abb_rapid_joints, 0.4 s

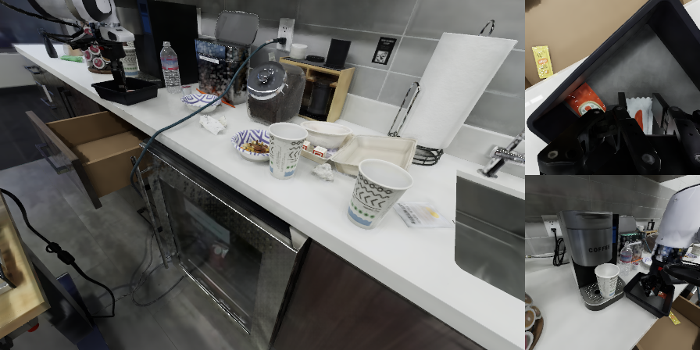R joints -8 25 37 -115 -23 136 70, 534 283 34, 1 1 -100, 45 89 2, 34. Camera 191 -675 313, 66 47 -59, 63 -77 9
MoveAbsJ [-7.7,25.3,37.0,-115.4,-23.3,135.9,69.6], vmax, fine, tool0;
g_MoveTo 34.4;

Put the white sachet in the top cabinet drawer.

MoveAbsJ [-14.3,8.4,44.9,-124.6,-10.1,128.5,56.3], vmax, fine, tool0;
g_MoveTo 0.0;
